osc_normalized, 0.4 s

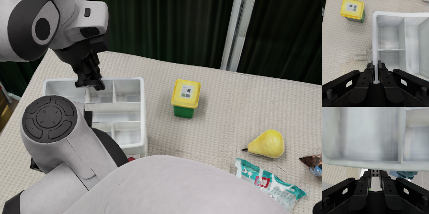R 284 258 159, 18 20 -96, 25 -96 -16, 15. L 466 243 237, 7 -24 -97, -97 -25 -1, 5. Camera 10 -2 869, 55 13 -82, 22 -97 0

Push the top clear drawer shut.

[-0.061, -0.067, 0.319, 0.003, 0.002, -0.011, 0.30, 0.000, 0.000, 0.000, 0.000, 0.000, 0.000, 1.00]
